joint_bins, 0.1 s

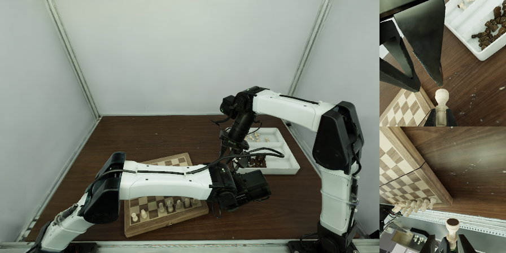R joints 35 114 102 -81 -31 47, 255 -117 153, -31 39 -86, -28 -91 -31, 26. L joints -82 138 124 -53 -56 -26, 210 -108 140, 85 -10 -52, -41 -74 -53, 11. Camera -177 6 656, 78 0 -63, -1 -100 -1

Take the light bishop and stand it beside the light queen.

128 122 125 132 137 122 69 129 115 116 123 140 132 12
